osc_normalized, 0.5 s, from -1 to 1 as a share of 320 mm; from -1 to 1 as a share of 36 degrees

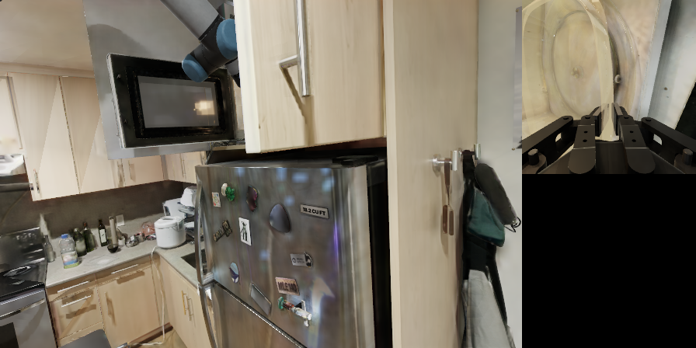R 819 143 123, 66 15 -73, -72 -16 -68, 9. Camera 220 -563 -17, 62 78 -11, 77 -63 -8

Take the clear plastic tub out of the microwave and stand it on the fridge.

[-0.028, 0.000, -0.001, 0.000, 0.018, -0.019, 1.00]
